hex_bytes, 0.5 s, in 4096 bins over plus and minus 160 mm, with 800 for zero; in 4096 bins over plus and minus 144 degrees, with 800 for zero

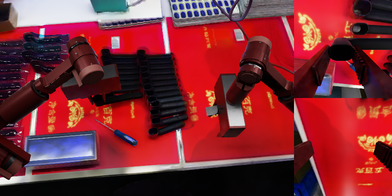R 229 857 317, -1 100 0, -4 0 100, 92. L -161 847 385, 0 100 1, 97 0 23, 31. Camera 949, 0 91 42, 100 0 0

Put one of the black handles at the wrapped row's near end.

E0D7B37F88037FF489000B4E2247E580280083EC91
